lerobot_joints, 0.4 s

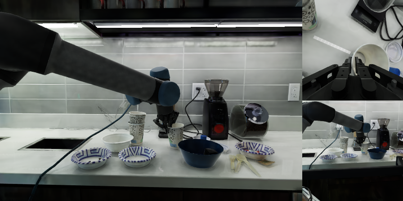R joints -178 -50 67 -129 -76 -78, 819 225 100, 35 25 -90, 94 -17 31, 9. Camera 340 -415 319, 51 85 -10, 86 -51 0
{"j1.pos": -177.7, "j2.pos": -49.9, "j3.pos": 67.3, "j4.pos": -129.0, "j5.pos": -76.2, "j6.pos": -77.9, "grip.pos": 11}

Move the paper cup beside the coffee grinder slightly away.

{"j1.pos": -176.3, "j2.pos": -52.1, "j3.pos": 71.5, "j4.pos": -137.1, "j5.pos": -78.1, "j6.pos": -77.1, "grip.pos": 11}
